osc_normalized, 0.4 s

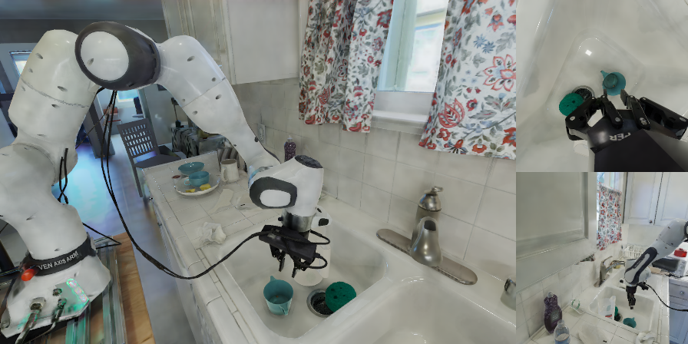R 506 -223 -22, -12 11 -99, -48 87 16, 36. Camera 171 -684 532, 46 80 -39, 85 -52 -8

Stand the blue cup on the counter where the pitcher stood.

[-0.008, -0.033, -0.111, 0.048, -0.022, -0.069, 0.17]
